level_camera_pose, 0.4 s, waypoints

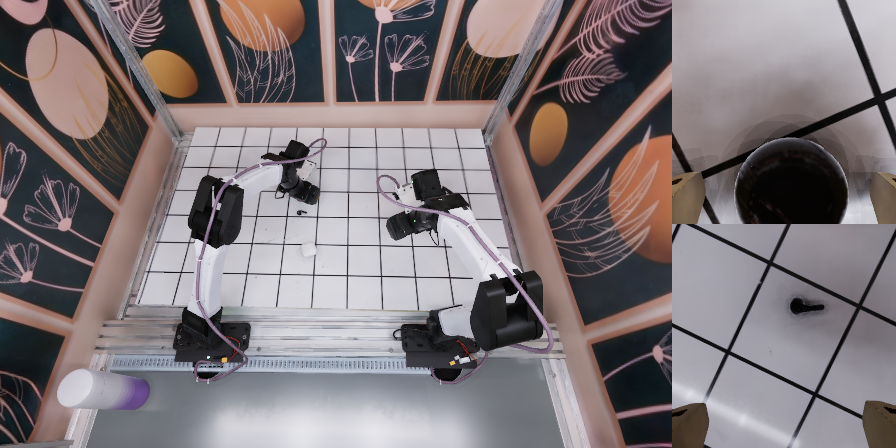R 177 825 467, -17 91 37, 91 0 42, 72. L -136 931 646, 14 95 29, 90 0 -43, 75. Camera 947, -2 87 49, 100 2 0
R544706367483591537591500542072 L466733412514595529590500457075

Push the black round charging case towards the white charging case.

L466733411514595529590500457044
